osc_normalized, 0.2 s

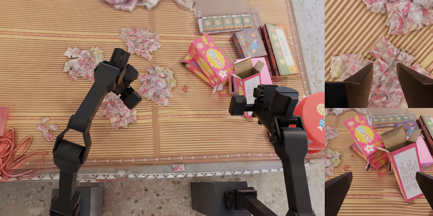R 350 -307 254, 73 1 -69, 1 -100 -1, 86. L 432 116 66, 13 -22 -97, -76 -65 5, 32. Camera 83 90 1012, 28 -12 -95, -3 -99 12

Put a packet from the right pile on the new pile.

[0.000, 0.000, 0.000, 0.000, 0.000, 0.000, -1.00, 0.118, -0.258, -0.055, -0.049, -0.055, -0.131, 0.29]
